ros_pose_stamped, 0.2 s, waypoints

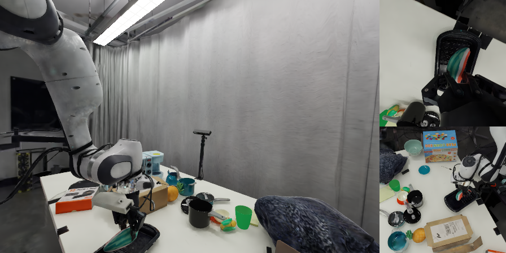R 432 121 74, -1 -1 -100, -39 92 0, 40. Camera 184 -404 496, 73 69 -4, 69 -72 3
pose: {position: {x: 0.4317, y: 0.1215, z: 0.0739}, orientation: {x: 0.196, y: -0.981, z: 0.002, w: 0.007}}
gripper: {position: 0.0396}

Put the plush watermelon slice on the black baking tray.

pose: {position: {x: 0.4407, y: 0.1250, z: 0.0676}, orientation: {x: 0.194, y: -0.981, z: 0.000, w: 0.002}}
gripper: {position: 0.0000}
